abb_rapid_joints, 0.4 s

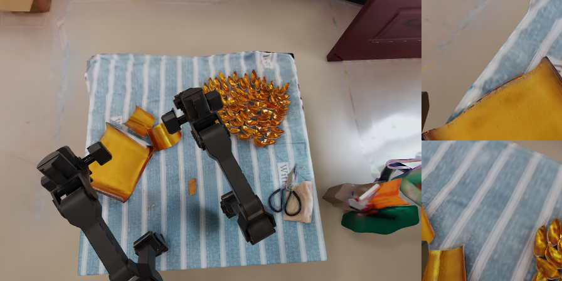R joints 1 70 73 -44 -1 -1, 353 -150 284, 75 3 -66, 4 -100 0, 86. L joints 10 70 73 -46 1 1, 342 221 283, 72 12 -68, 16 -99 0, 86. Camera 13 -69 1062, 24 -12 -96, -44 -90 0
T_ROB_R: MoveAbsJ [1.0,70.4,72.7,-43.7,-0.6,-0.7], vmax, fine, tool0;
T_ROB_R: g_MoveTo 85.8;
T_ROB_L: MoveAbsJ [10.4,70.1,73.1,-45.7,0.8,0.9], vmax, fine, tool0;
T_ROB_L: g_MoveTo 86.0;

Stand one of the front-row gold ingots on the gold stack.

T_ROB_R: g_MoveTo 86.0;
T_ROB_L: MoveAbsJ [34.9,67.5,72.9,-46.1,1.9,1.9], vmax, fine, tool0;
